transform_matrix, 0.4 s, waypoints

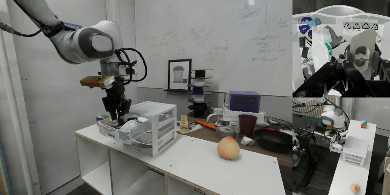R 555 26 150, 0 0 -100, -5 100 0, 35. Camera 220 -402 335, 75 63 -18, 64 -77 -3
matrix: -0.999 -0.049 0.005 0.555 -0.049 0.999 0.000 0.026 -0.004 -0.001 -1.000 0.150; gripper: 0.035

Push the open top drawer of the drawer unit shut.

matrix: -0.999 -0.039 -0.004 0.552 -0.039 0.999 -0.004 0.025 0.005 -0.004 -1.000 0.165; gripper: 0.047
